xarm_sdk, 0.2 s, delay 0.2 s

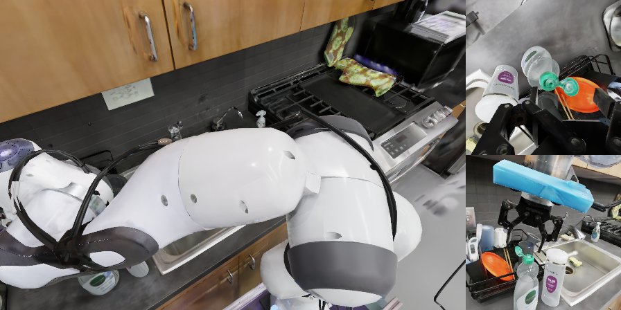R 346 469 378, 14 18 -97, 54 81 23, 80. Camera -93 278 972, 58 -37 -72, -54 -84 0
arm.set_servo_cartesian([346.4, 469.2, 377.9, 166.9, 1.0, 145.8])
arm.set_gripper_position(765)

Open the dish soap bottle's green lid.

arm.set_servo_cartesian([348.7, 471.3, 393.4, 168.2, -0.2, 137.2])
arm.set_gripper_position(761)
